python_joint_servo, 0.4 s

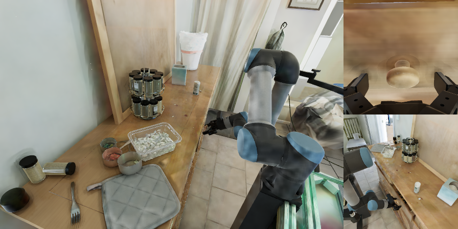R joints -257 -33 126 -188 -36 -83, 424 -364 89, 80 12 -59, 15 -99 0, 85. Camera 231 607 806, 36 -76 -54, -89 -46 6
arm.servo_j([-4.488, -0.577, 2.202, -3.289, -0.637, -1.454])
arm.gripper.move(0.085)

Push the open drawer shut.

arm.servo_j([-4.441, -0.561, 2.173, -3.338, -0.641, -1.379])
